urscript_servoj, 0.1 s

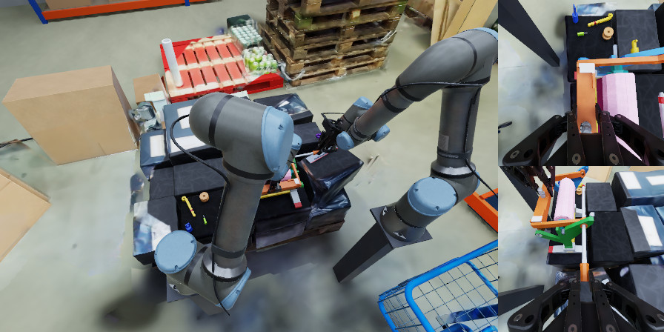R joints -73 -120 -132 -10 118 -71, 454 -266 206, 0 50 -87, 100 0 0, 19. L joints -129 -120 -119 -40 100 -131, 313 33 182, 1 26 -97, 100 0 1, 37. Camera -264 245 1146, 59 -12 -79, -22 -98 -1
servoj([-1.2692, -2.0930, -2.2951, -0.1754, 2.0526, -1.2346]) # right
rq_move(201) # right
servoj([-2.2577, -2.0989, -2.0718, -0.6967, 1.7440, -2.2822]) # left
rq_move(147) # left

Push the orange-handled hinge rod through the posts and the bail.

servoj([-1.2515, -2.0968, -2.2934, -0.1641, 2.0505, -1.2147]) # right
rq_move(254) # right
rq_move(255) # left
